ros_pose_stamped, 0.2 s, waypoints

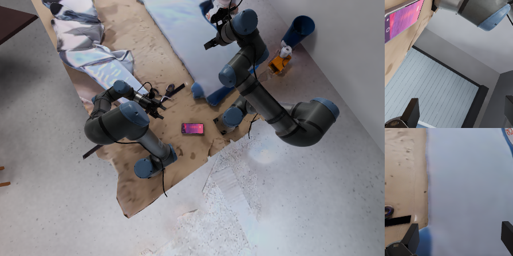R 374 -369 417, 47 0 -88, -1 -100 0, 88. L 240 47 171, -86 -50 -5, 24 -49 84, 88. Camera -56 13 1163, 13 -8 -99, -50 -87 0
right_pose: {position: {x: 0.3738, y: -0.3692, z: 0.4166}, orientation: {x: -0.971, y: 0.006, z: -0.240, w: 0.001}}
right_gripper: {position: 0.0876}
left_pose: {position: {x: 0.2400, y: 0.0470, z: 0.1709}, orientation: {x: 0.704, y: -0.168, z: -0.499, w: 0.477}}
left_gripper: {position: 0.0876}

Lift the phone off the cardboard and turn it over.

left_pose: {position: {x: 0.2232, y: 0.0314, z: 0.1660}, orientation: {x: 0.665, y: -0.158, z: -0.550, w: 0.480}}
